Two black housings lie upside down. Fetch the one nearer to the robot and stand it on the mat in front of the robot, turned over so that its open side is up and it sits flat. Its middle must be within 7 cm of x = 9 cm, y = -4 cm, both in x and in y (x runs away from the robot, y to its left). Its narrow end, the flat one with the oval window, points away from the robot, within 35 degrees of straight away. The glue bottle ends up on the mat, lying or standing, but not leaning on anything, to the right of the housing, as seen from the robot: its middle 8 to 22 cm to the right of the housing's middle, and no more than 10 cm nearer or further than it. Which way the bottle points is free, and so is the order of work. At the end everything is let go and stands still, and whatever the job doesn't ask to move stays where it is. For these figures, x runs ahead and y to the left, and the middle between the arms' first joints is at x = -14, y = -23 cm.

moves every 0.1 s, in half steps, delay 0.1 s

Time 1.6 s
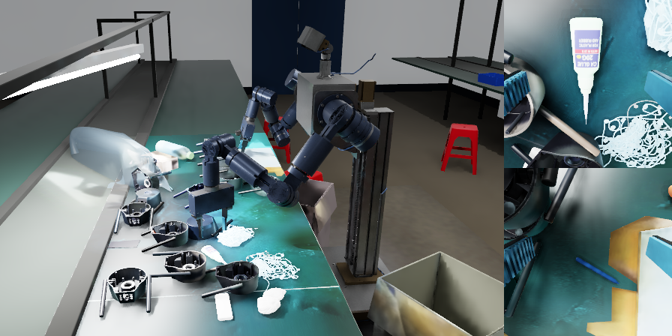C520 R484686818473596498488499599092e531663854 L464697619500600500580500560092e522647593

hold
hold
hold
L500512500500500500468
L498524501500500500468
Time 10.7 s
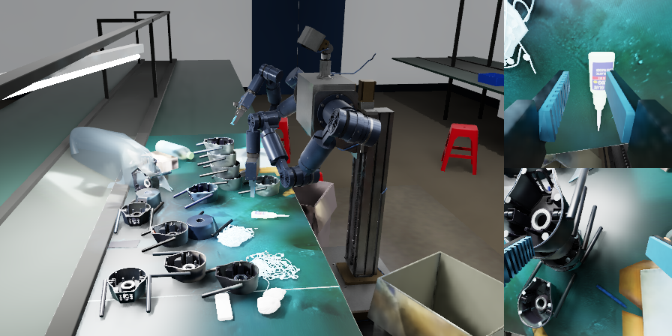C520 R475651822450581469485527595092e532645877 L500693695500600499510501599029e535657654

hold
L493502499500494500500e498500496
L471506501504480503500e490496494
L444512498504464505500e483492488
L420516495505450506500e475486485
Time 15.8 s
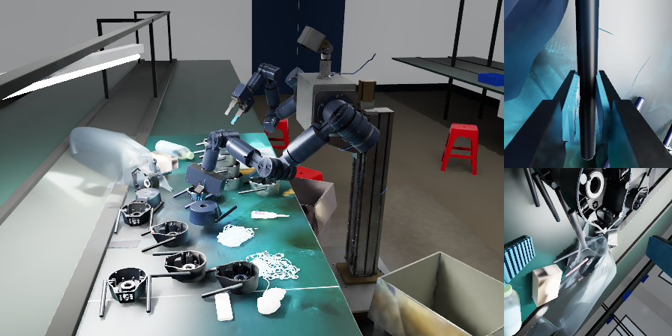C520 R470643817446571455474435429092e530650872 L444704691475596512412473540012e515642637

R496492495 L505486502
R496492495495500503500 L505486502
R496492495495500503500 L507484501
R496494495494500501500 L507486501
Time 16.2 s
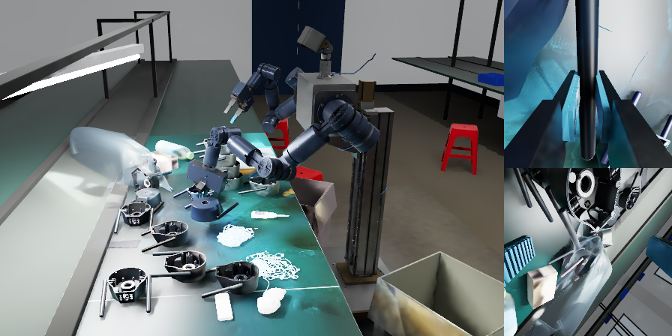C520 R469641816445568452475432431092e529651871 L446700691475596512412473539012e515642637

R496494495 L506488499
R496494495496500502500 L504488500
R496494497 L504488500
R498494496496500502500 L504490500
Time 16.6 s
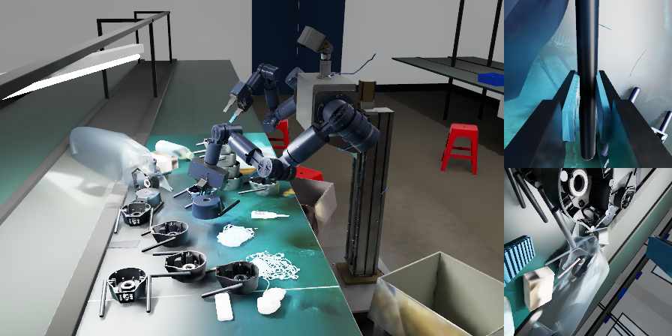C520 R468640815445566450475429434092e529652870 L447698691476596512412473539012e515642637

R496494497 L504490503
R496496497496500500500 L503492501
R498496496e507500505 L503492501e496496491
Re508498507 L504494500
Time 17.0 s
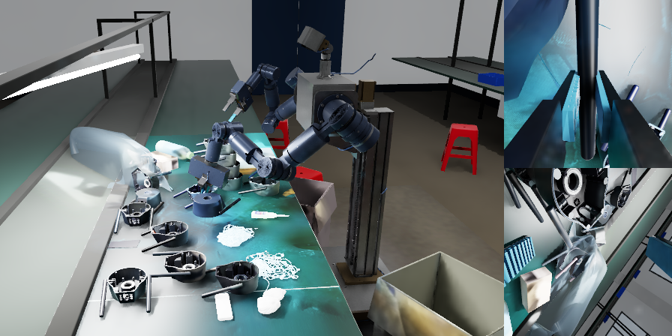C520 R468638814444564448476427436092e529652870 L448696692476596512412473539012e515641637

R498498501 L502494499
R497496499498500501500 L502494499
R499496498 L502496499
R499498498498500501500 L503496501
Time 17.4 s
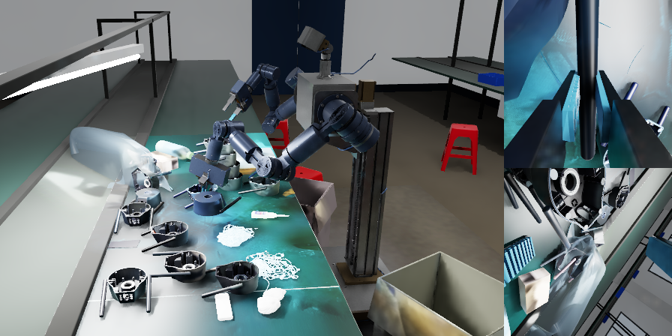C520 R468638814444564448476427436092e530652871 L449695692476596512412473540012e514641636

L503496501
R497498499 L502496499
R499498498498500501500 L502496499
R499498498 L503496501
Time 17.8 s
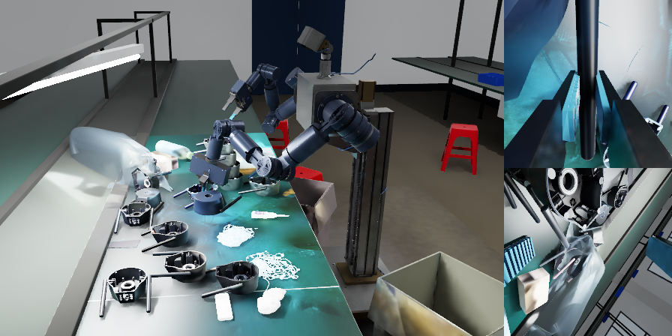C520 R467637813444563447476426437092e530652871 L449694692476596512412473540012e514641636

R499498498498500501500 L500496500
R497496499 L500496500
R497498499498500501500 L503496501
R499498498 L503496501
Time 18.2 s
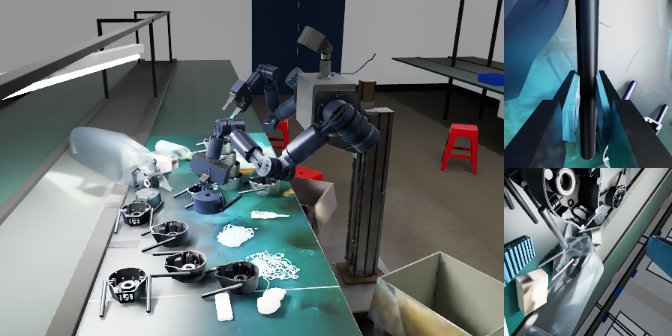C520 R467637813444562446477425438092e530652870 L449693692476596512412473540012e514641636

L502496499
hold
hold
hold
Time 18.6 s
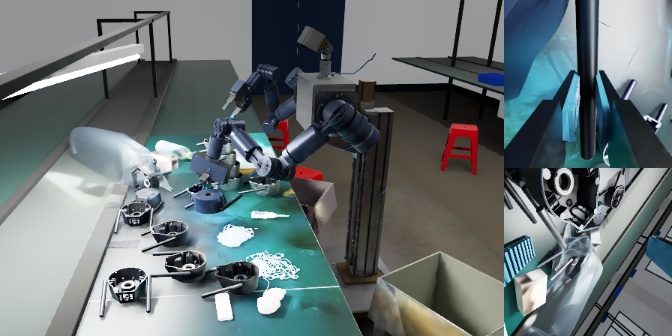C520 R467637813443562446477425438092e530653870 L450692692476596512412473539012e514641636

hold
L501500502e502502499
L504500503502506499490e501504497
L508500507503514501490e503508492
L513502509504518500490e505510491
L517502512505524497490e504510489
L520500515506530499490e506512488
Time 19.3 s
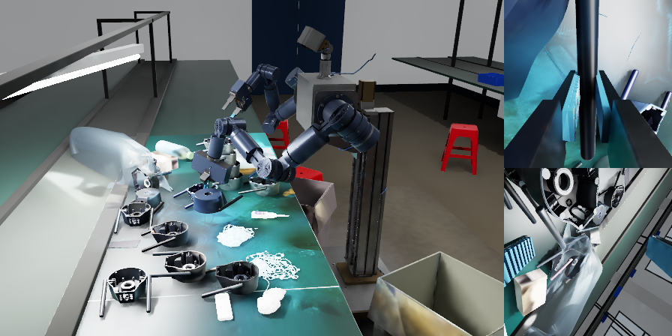C520 R467637813443562446477425438092e530653870 L451691693477596517418472549012e514642635

L521496516507534501490e508516485
L524496517510536502490e507516483
L528492517511540504490e510520480
L530490516512544506490e510520480
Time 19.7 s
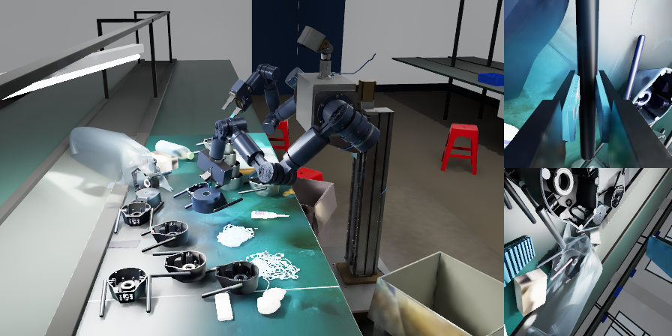C520 R467637813443562446477425438092e530653870 L456690697482594528434467568012e516645631

L530488516513546509490e512522479
L532484516514546511490e513522476
L534482515515546513490e515522475
L533478513517546516490e515522477
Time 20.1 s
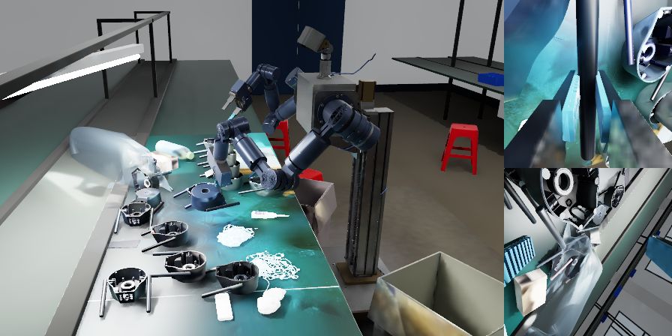C520 R467637813443562446477425438092e530653870 L463687701488590543465456583012e518649627

L535476512516548519490e517522476
L536474509515546522490e515518477
L535472508518544523490e517518476
L533472504516542523490e515518477
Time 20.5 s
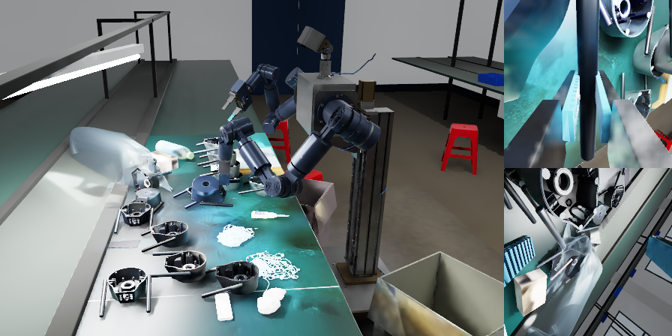C520 R467637813443562446477425438092e530653870 L471682703493582557505443582012e521654622

L532470502516540523490e515516480
L532470502517538525490e515516480
L530472501515534526490e515514481
L529472499512532525490e514512482
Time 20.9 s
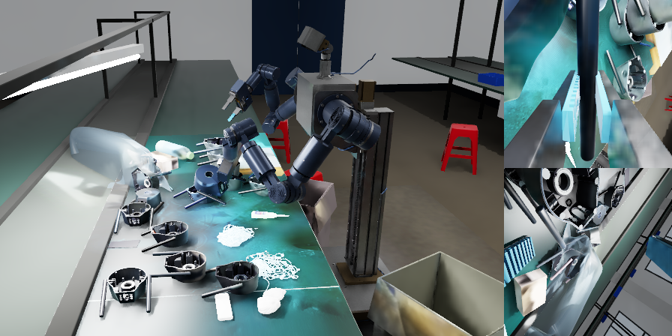C520 R467637813443562446477425438092e530653870 L478675704497573568540439568012e525657617

L526474499511528523490e513510485
L524478499511524519490e513510485
L521482498510520515490e510508488
L516484497507516514490e509508491
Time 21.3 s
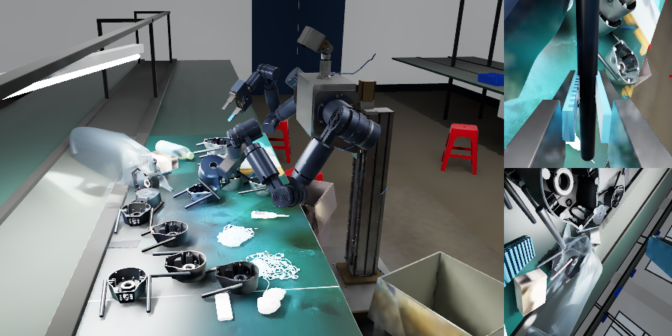C520 R467637813443562446477425438092e530653870 L483670704500567574563442552012e527659614

L513488498505510511490e507506492
L506494499503506507490e505504496
Le502502499
hold
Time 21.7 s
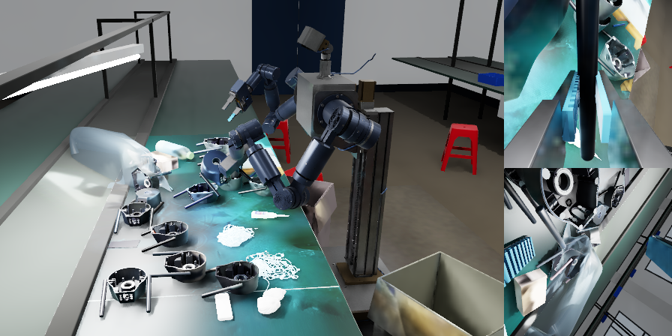C520 R467637813443562446477425438092e530653870 L485668703501565576570445546012e529660613

hold
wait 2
R497500493497500499500e498502496
R490500474496496500500e489502492
R482500449496490500500e479500484
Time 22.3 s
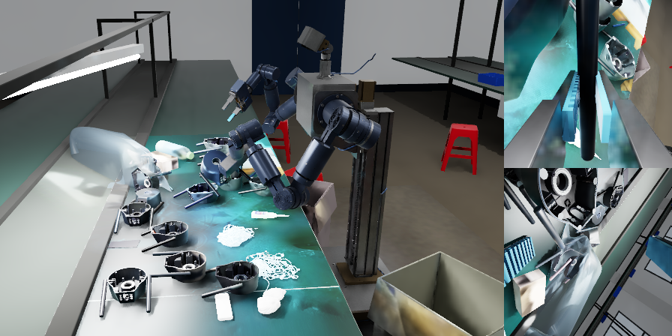C520 R466637811444561445478424439092e529653869 L485668703501565576570445546012e529660613

R476502423495486498500e466498476
R473502402493484499500e458496469
R473504384493482499500e455496462
R473504366493478499500e447492455
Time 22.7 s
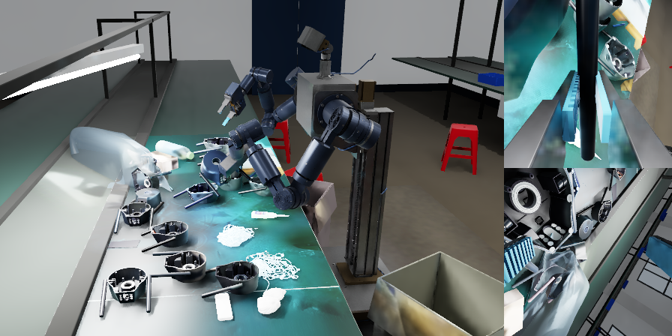C520 R461638793451559436483422440092e522652864 L485668703501565576570445545012e529660613

R481508356496476500500e445488451
R489510345496476502500e444486445
R499512347499476503500e447484441
R508516347502476504500e449480440
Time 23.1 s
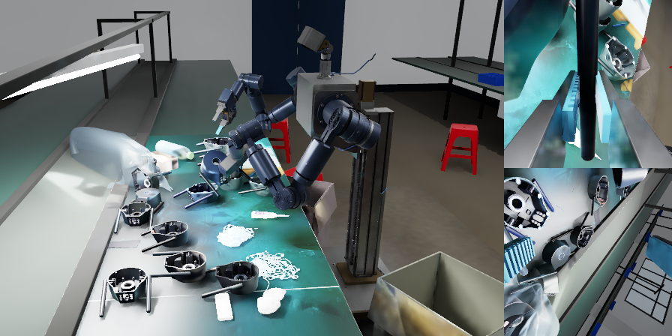C520 R458640762463557427494420441092e511650853 L485668703501565576570445545012e529660613

R515518353502478508500e453478440
R522520367502478508500e460478446
R527524382503480507500e463476447
R528522397504482509500e469478450
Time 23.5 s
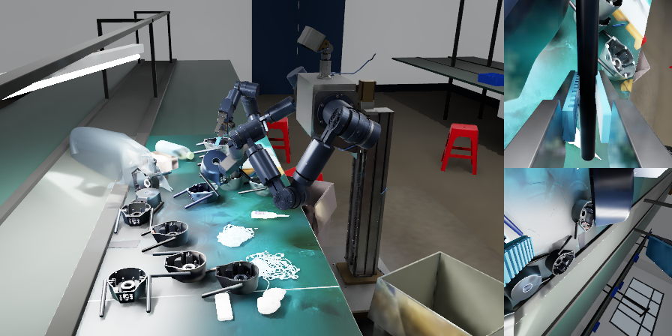C520 R461645731473557422508421439092e501646841 L485668703501565576570445545012e529660613

R526520421504486509500e478482459
R519516444503490505500e483486470
R511508468502494504500e491492482
R505502487e496496491
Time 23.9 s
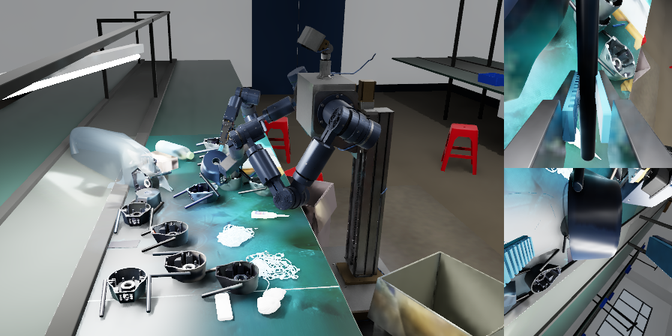C520 R466649716477558421517423439092e497642834 L485668703501565576570445545012e529660613

hold
hold
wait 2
R492516475499500498500e499504480
R476544427496500497500e501516446
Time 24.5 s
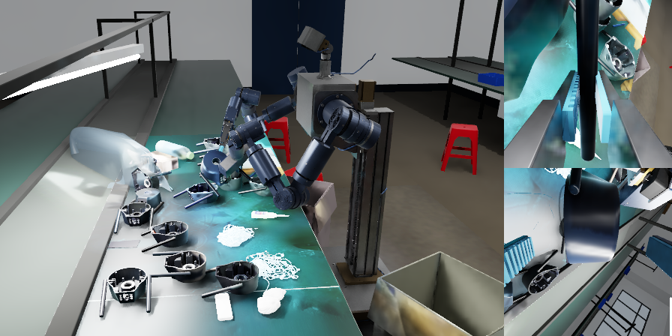C520 R466649714477558421518423439092e497642832 L485668703501565576570445545012e529660613

R477550420e504518440
R493526459e502508468
R499506494
hold
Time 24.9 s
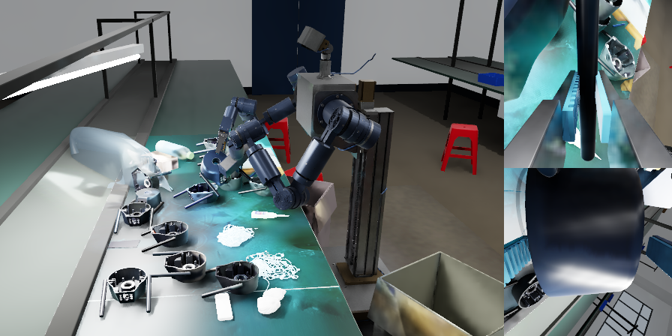C520 R462657703478557421517422439092e497644823 L485668703501565576570445545012e529660613

hold
hold
R500500500500502500460
R500500500499502498460
R500500500499500498460
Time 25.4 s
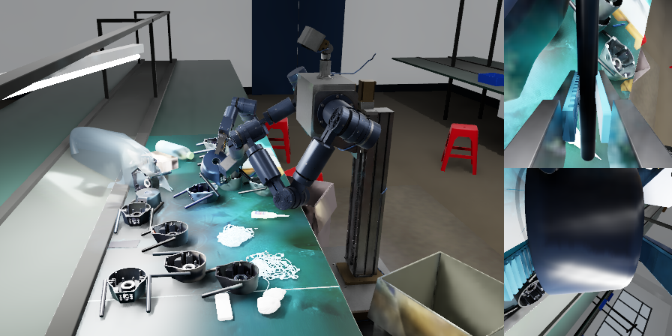C520 R462656703477557421517422439065e497644823 L485668703501565576570445545012e529660613

R500500500500500500460
R500500500500500500460
R500500500500500500460
hold
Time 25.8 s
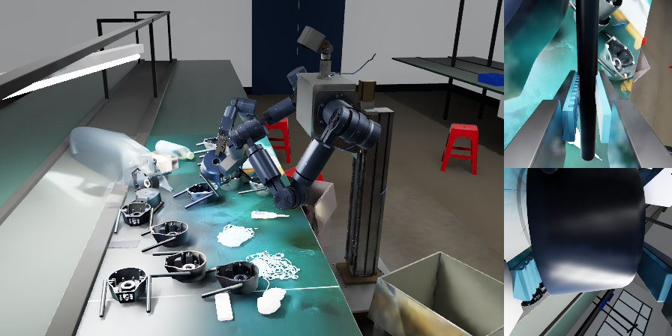C520 R462656703477557421517422440057e497645823 L485668703501565576570445546012e529660613

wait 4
L501500502500500500517
L500500500500500500517
L500500500499500498507
hold
hold
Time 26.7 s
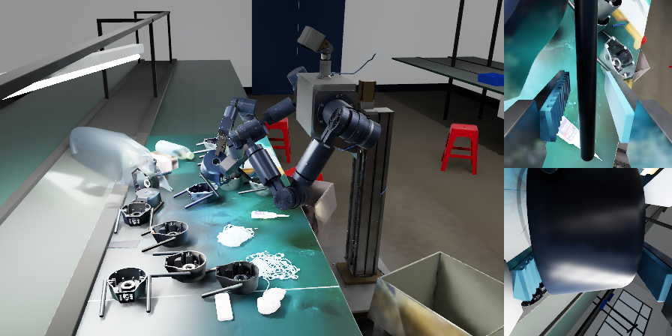C520 R462656703477557421517422440057e497645823 L485668703501564576570445545028e528660612

hold
L503474474
L507448450
L510434442
L515424439
L508456467
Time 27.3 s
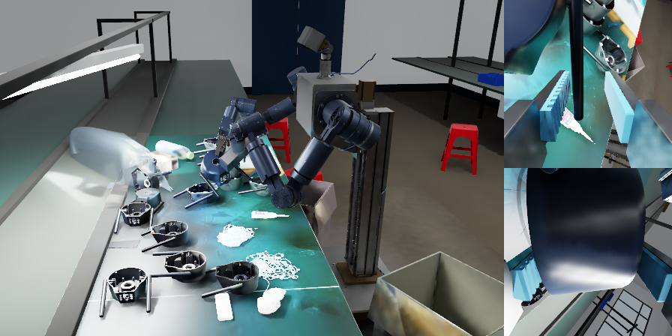C520 R462656703477557421517422440057e497645823 L488656693502564577570444545028e526657608

L501492493
hold
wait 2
L490502494500494496500e501500497
L469506477501478479500e502498490
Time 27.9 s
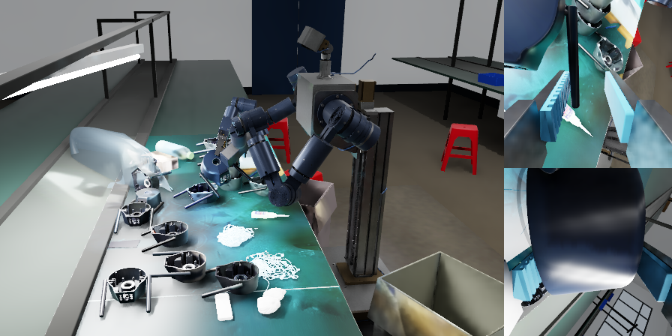C520 R462656703477557421517422439057e497645823 L488652690501564577570445546028e524654605

L444510458501460462500e501494484
L427514440502448450500e500492478
L417514425507440441500e501490475
L418510418512438438500e503490474
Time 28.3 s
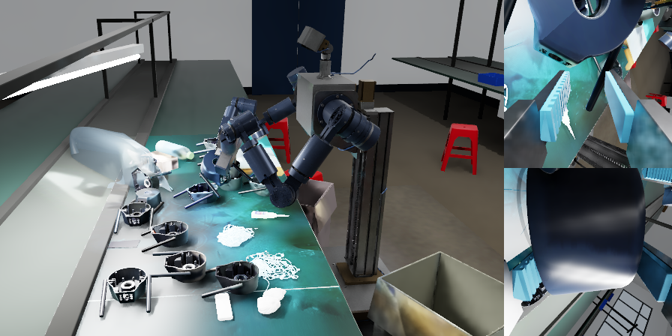C520 R462656703477557421517422439057e497645823 L475656680497563577530427561028e525653602

L426506416515440439500e503490474
L439508425516448446500e503492479
L455504440514460460500e503494483
L475500463508478476500e500494491
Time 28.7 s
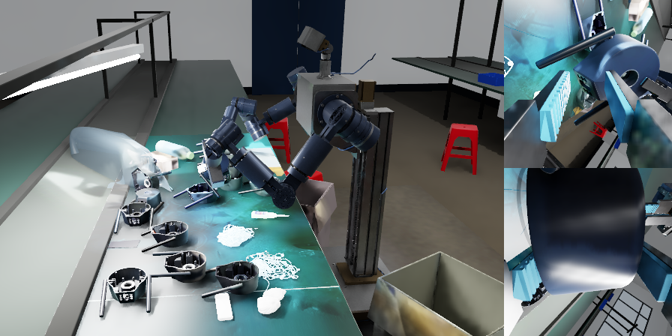C520 R462656703477557421517422439057e497645823 L461658663489558581470420553028e525651597

L491498486503492492500e498496496
hold
hold
hold
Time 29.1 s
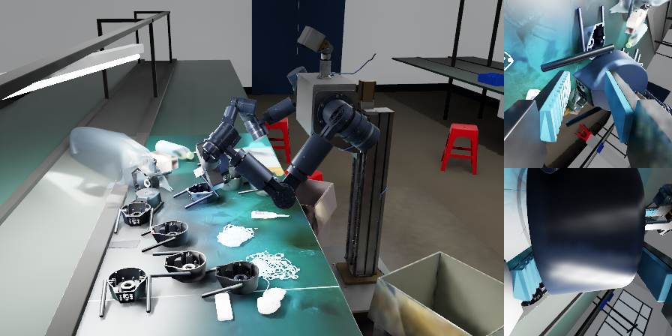C520 R462656703477557421517422439057e497644824 L458657660488556582461422548028e525651596

hold
R500500500510474535490
R500500500521450572490
R500500500522446578490
R498500501520444579490e492486511
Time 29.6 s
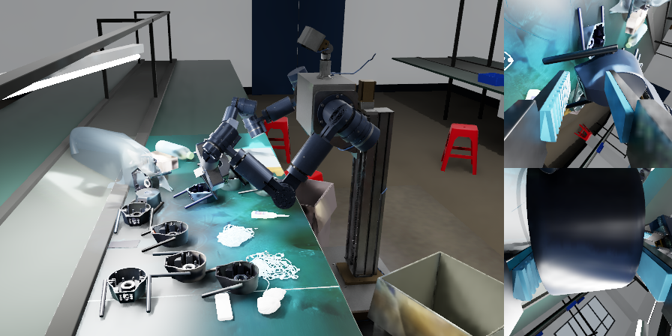C520 R462657703478557421556441442057e495640826 L458657660488556582461422548028e525651596

R498500501520444579490e496494506
R500500500522446578490
R500500500522446578490
R498500501522444578490e493484508
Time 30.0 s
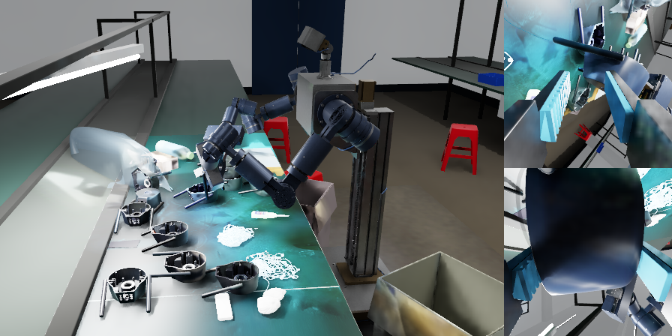C520 R462657703477557421596499472057e492636829 L458657660488556582461422548028e525651596

R498498501520444579490e497494504
R498498501520446579490
R501502502522446578490
R498498501522444578490e493480508
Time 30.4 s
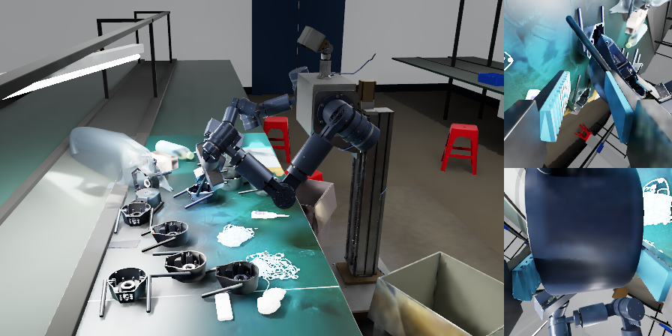C520 R462657703477557421580558519057e490631831 L458657660488556582461422548028e525651596

R498498501522444578490e497492504
R498498501520444579490
R498500501520446579490
R498500501522446578490
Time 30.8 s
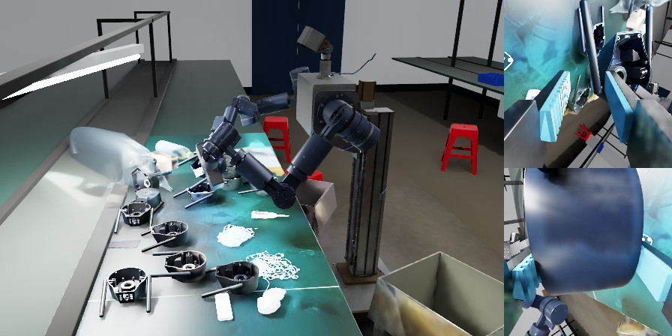C520 R462657703478557421517582554057e489626832 L458657660488556582461422548028e525651596

R500502500512470543490e501506497
R500500500501496506490e504510498
hold
hold
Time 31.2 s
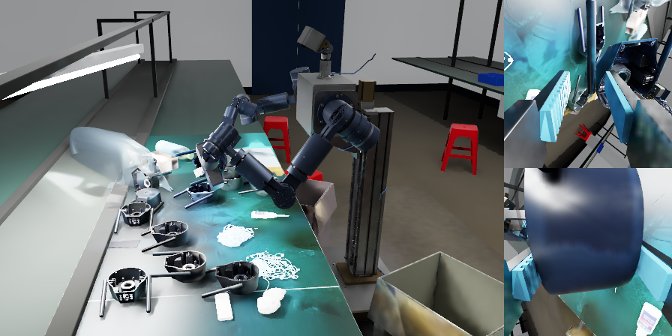C520 R462657703477557421484578560057e488624833 L458657660488556582461422548028e525651597

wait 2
L488530544501498497500e500512527
L471582623503492492500e504536578
L477588640501492493500e510540589
L493542572e507520546
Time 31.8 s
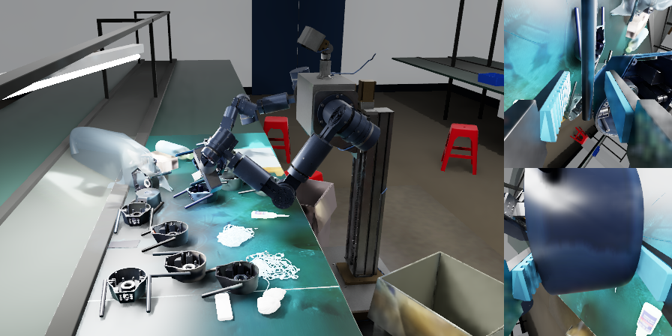C520 R462657703477557421484578560057e488624833 L454667675486556581457422546028e525654604

L501508515
hold
hold
hold
L500500500500500500472
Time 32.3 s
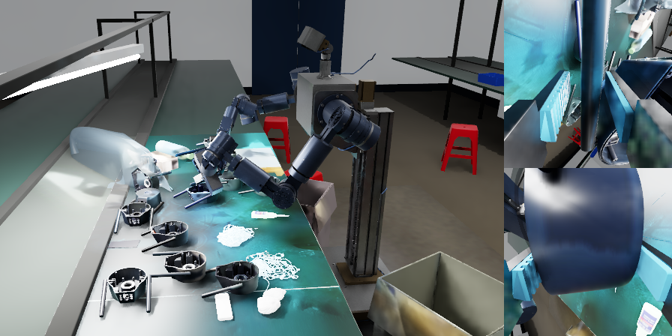C520 R462657703477557421484578560057e488624833 L454671681486557581456423546028e526657609

L500500500500500500472
L500500500500500500488
L500500500500500500488
L500500500500500500488
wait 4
R500500500500500500536
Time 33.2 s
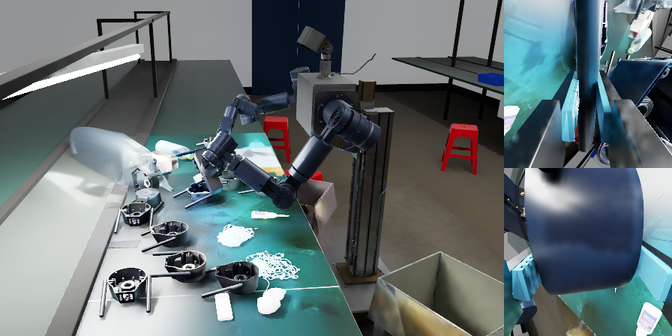C520 R462657703477557421484578561057e488624833 L454671681486556582456423546012e526657609

R500500500500500500536
R500500500500500500526
hold
hold
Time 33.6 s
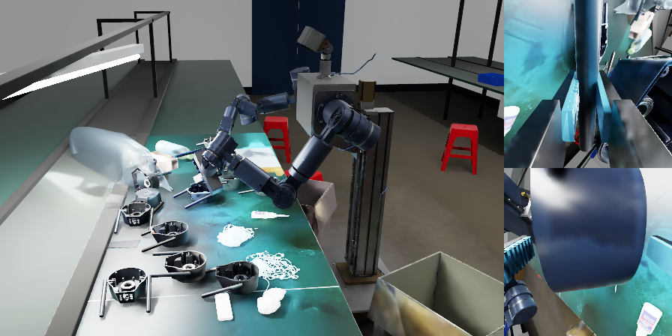C520 R462657703477557421484578560092e488624833 L454671681486557581456423546012e526657609

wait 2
R509478527
R516456557
R514448566
R515448564e516506546
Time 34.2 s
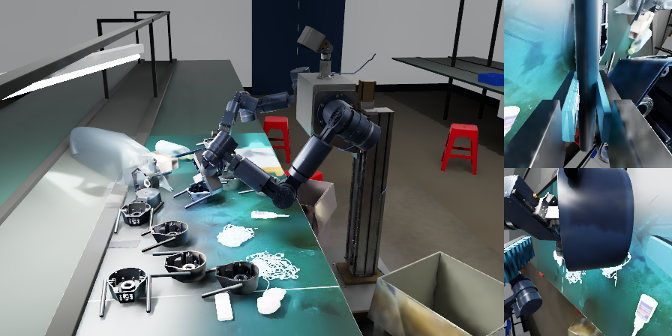C520 R464650710477556420484578560092e489623839 L454671681486557581456423546012e526657609

R508472536e511508523
R500494509
hold
hold
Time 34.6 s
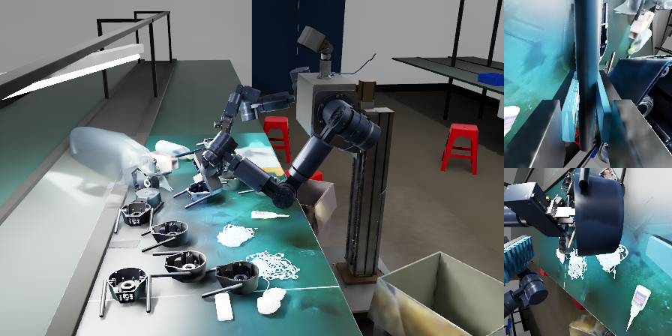C520 R466644716477556420483579560092e491623844 L454671681486557581456423546012e527657609

hold
L509510496497502499490e505504496
L534536483486504498490e515512486
L566568466472508498490e530524474
L598592450462514496490e542530464
L625604437455518495490e554534456
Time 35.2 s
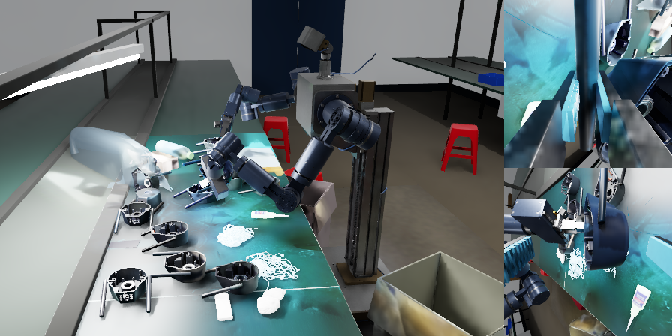C520 R466644716477556420483579560092e491623844 L464680676490568573458431559012e531660605

L642602431453520494490e561534452
L652592429455522495490e566532453
L652576429460522495490e568526456
L645556432466520494490e562520459
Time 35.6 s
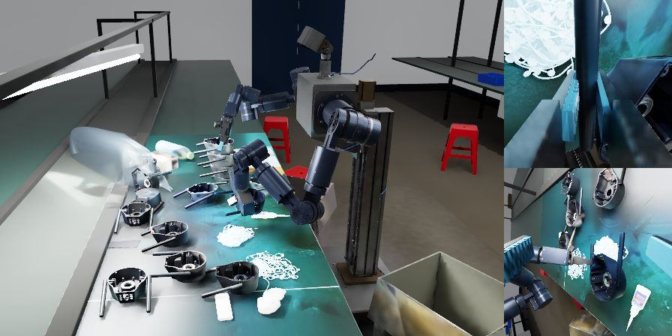C520 R466644716477556420483579560092e491623844 L494700661502588547467456584012e543666595

L624536444475516494490e553514468
L593524457481512494490e540508476
L553512477489508496490e520504486
L520504490e508502494
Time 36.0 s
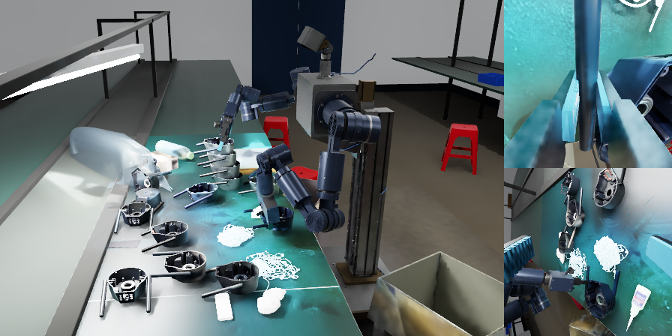C520 R466644716477556420483578560092e491623844 L518708650510595530476473593012e554669589

L504500498
hold
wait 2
L499508498
L499518498
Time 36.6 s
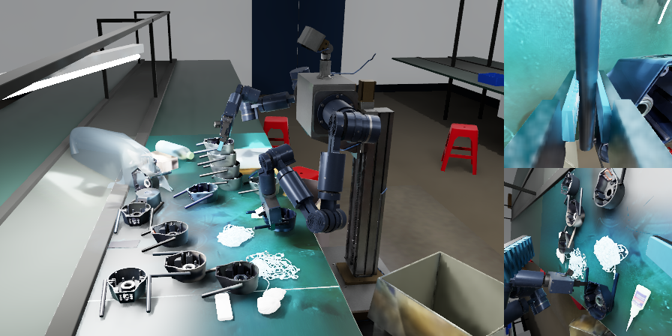C520 R466644716477556420483578560092e491623844 L519708650510595529476474594012e555669588

L500520500
L500520500
L500520500
L500520500
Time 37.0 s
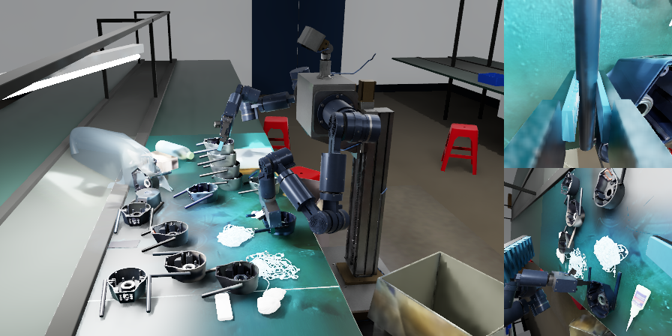C520 R466644716477556420483578560092e491623844 L519712649510595529476474594012e557670588

L500510500500500500517
L500502500500500500517
L500500500500500500507
hold
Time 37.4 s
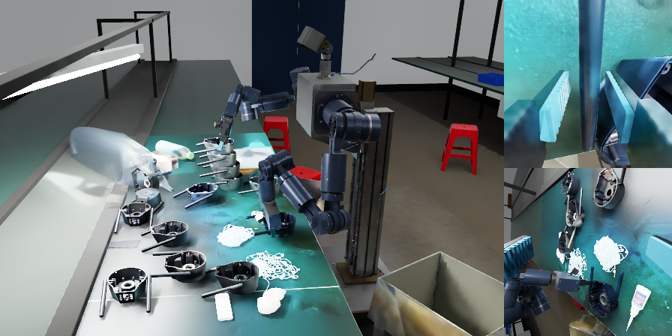C520 R466644716477556420483578560092e491623844 L519714649510595529476474594028e558670587

hold
hold
L497460488
L490420476
L480418476501500502540
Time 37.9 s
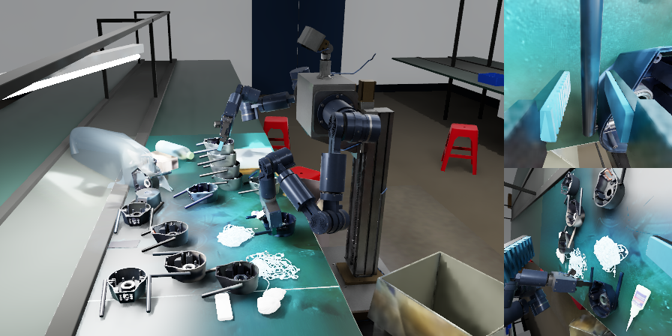C520 R466644716477556420483578560092e491623844 L519709648511595529476474594028e555669587

L473428480500500500540
L471428481498500501540e439450474
L472426483501500502525e440440463
L482458486500502500510
